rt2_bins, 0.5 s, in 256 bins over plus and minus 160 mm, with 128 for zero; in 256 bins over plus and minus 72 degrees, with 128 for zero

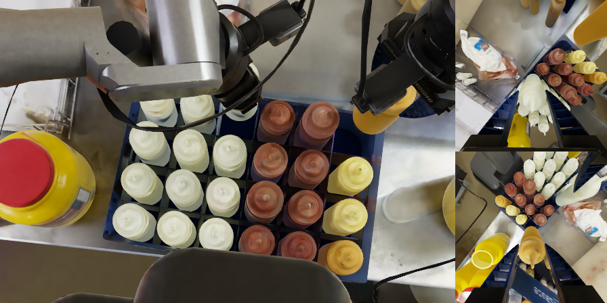R 378 -206 383, -12 14 -98, 75 66 0, 55. L 396 -3 321, 17 -21 -96, -75 -66 1, 55. Camera 126 -13 1169, 19 2 -98, 10 -100 0

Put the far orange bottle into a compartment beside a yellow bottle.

0 128 126 53 128 128 128 152 127 127 93 128 128 128 153
